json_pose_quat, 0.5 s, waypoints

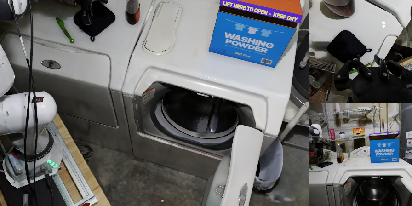R 423 389 90, 0 0 -100, -53 -85 0, 55. Camera 110 -576 1113, 27 40 -87, 83 -56 0
{"arm": {"position": [0.423, 0.389, 0.090], "rotation": [0.001, -0.962, 0.275, 0.002], "gripper": 0.055}}

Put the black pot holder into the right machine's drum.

{"arm": {"position": [0.428, 0.396, 0.020], "rotation": [0.001, -0.964, 0.266, 0.002]}}
